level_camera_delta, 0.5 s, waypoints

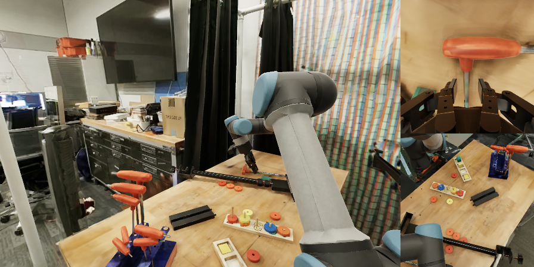R 281 436 956, 43 89 -15, 32 1 95, 33. Camera 465, 0 24 97, 100 2 0

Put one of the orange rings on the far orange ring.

R461438475496466511514
